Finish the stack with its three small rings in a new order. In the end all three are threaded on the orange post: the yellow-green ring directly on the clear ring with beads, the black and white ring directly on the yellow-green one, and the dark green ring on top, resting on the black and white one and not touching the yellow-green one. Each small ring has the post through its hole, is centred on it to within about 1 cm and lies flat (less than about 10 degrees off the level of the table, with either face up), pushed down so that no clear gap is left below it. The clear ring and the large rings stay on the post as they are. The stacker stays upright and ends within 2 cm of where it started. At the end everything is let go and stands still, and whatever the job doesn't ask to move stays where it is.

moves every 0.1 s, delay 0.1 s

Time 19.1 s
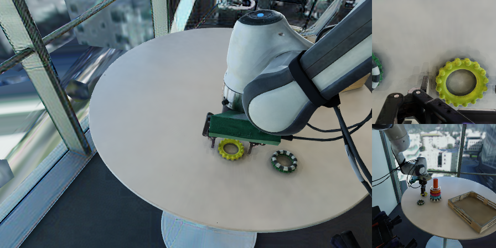C546 R530632354499600500402499521088e596487299

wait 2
R501499499
R501498499
R501499498
R501499499
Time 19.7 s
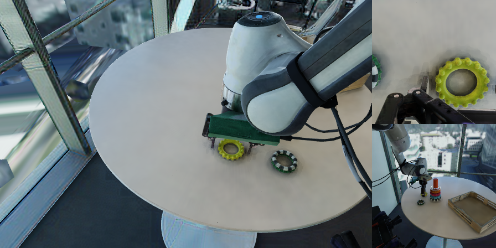C546 R530632354499600500402500521088e596488299

hold
hold
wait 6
R500498499500501499460
R500498499500501499460
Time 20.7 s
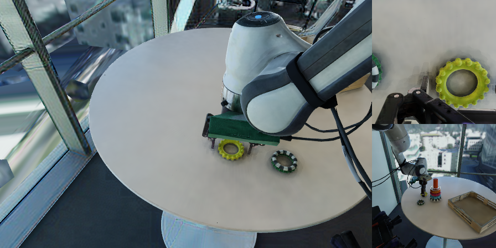C546 R530632354500600500402500520086e595488299

R500498500500501500460
R500499500500501500460
R501500499500501500460
R502501499500501500460
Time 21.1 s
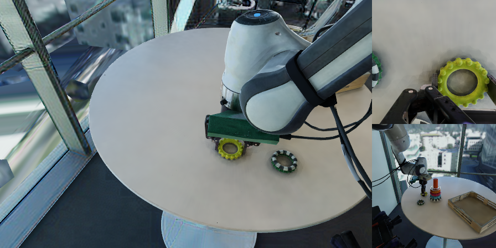C546 R530632354500600500402500520065e595487298

R501501499500500500460
R501501499500500500460
R501492499
R501483499
R502461500
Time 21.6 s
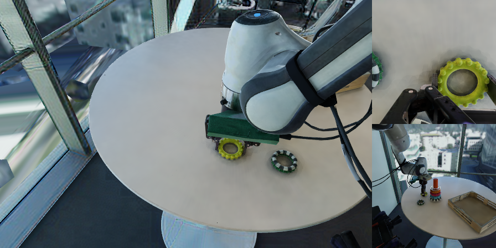C546 R530631354500600500402500521065e596487298

R503442501
R506425502
R508415501
R513413503
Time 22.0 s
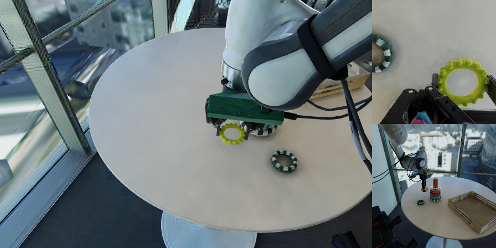C546 R530617357502600501402502521065e599480294

R516414504498499502490
R521419510497498502490
R525424515497498502490
R530434523498498502490
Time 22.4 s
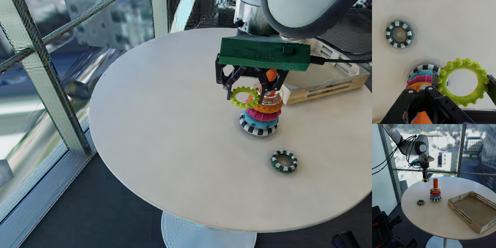C546 R535591361503600501403502523065e608469286

R533443531498498503490
R533465535498497503490
R532484537498497503490
R525509532498497502490
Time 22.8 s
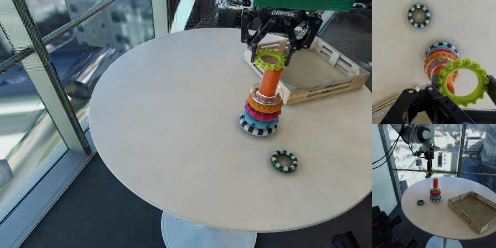C546 R546574370502600502403502523065e615463283

R517526525498498502490
R505531517498498502490
R496531512499497503490
R491522510500497504490
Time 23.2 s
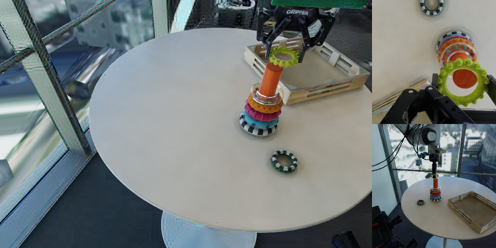C546 R555578375504600500403504523065e617464285

R491512509500497504490
R491505509501498504490
R491502509501498504490
R491502509501498504490
